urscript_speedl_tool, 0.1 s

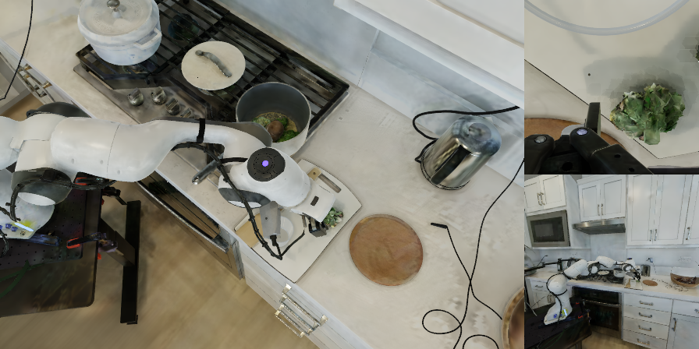R 158 921 341, 43 90 3, -13 3 99, 72. Camera 955, 0 90 45, 100 0 0

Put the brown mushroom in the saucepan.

speedl(in_tool([0.003, -0.002, 0.062, 0.01, 0.00, -0.03]), a=5)
rq_move(43)
